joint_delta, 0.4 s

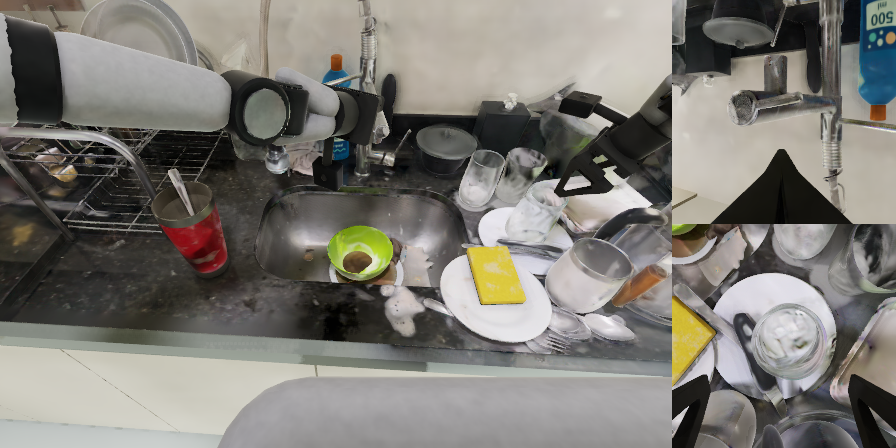R joints -49 78 -40 -108 41 53 -44, 509 -341 173, 28 23 -93, 67 -74 2, 89. L joints -88 48 -91 -109 -86 2 -21, 560 18 266, 80 -44 -42, 48 88 0, 0. Torso joints 699. Base. Camera 62 60 529, 69 1 -72, 0 -100 -1

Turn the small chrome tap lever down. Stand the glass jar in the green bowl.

R507497504516496490492501 B500500500
